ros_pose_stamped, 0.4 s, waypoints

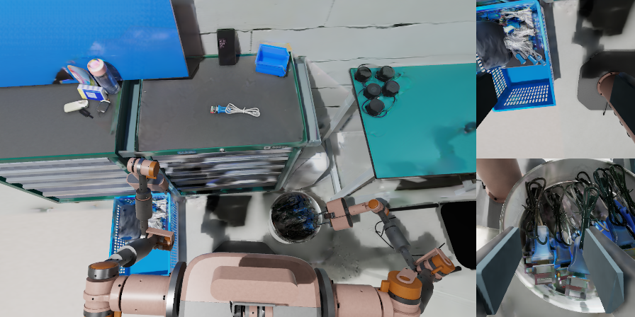R 324 -375 449, -13 66 -74, 98 21 1, 42. L 374 412 700, -6 -1 -100, 0 -100 1, 78. Camera 73 31 1863, 38 2 -93, 4 -100 0
right_pose: {position: {x: 0.3237, y: -0.3745, z: 0.4488}, orientation: {x: -0.586, y: -0.725, z: -0.231, w: 0.278}}
right_gripper: {position: 0.0424}
left_pose: {position: {x: 0.3739, y: 0.4121, z: 0.6996}, orientation: {x: 1.000, y: -0.001, z: -0.028, w: 0.003}}
left_gripper: {position: 0.0779}

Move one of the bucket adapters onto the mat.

right_pose: {position: {x: 0.3000, y: -0.3484, z: 0.3963}, orientation: {x: -0.550, y: -0.739, z: -0.236, w: 0.309}}
right_gripper: {position: 0.0418}
left_pose: {position: {x: 0.3742, y: 0.4121, z: 0.6996}, orientation: {x: 1.000, y: -0.001, z: -0.028, w: 0.003}}
